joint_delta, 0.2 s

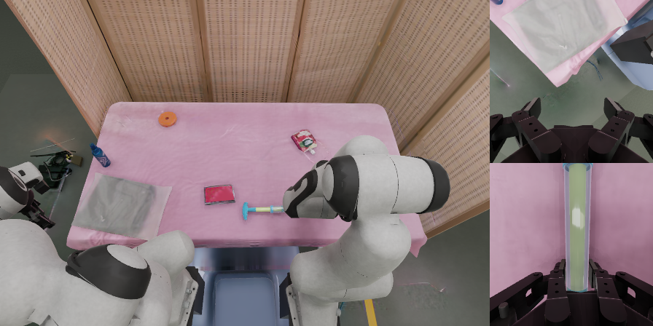R joints -1 4 2 -170 1 174 41, 313 -245 23, 0 1 -100, -100 -7 0, 26. L joints 31 -35 34 -147 21 116 47, 141 606 291, 1 0 -100, -65 -76 0, 85. Camera -147 2 1131, 51 1 -86, 4 -100 2

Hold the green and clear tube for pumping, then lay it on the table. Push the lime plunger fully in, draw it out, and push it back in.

R500500500500500500500474 L504512508509507502506501
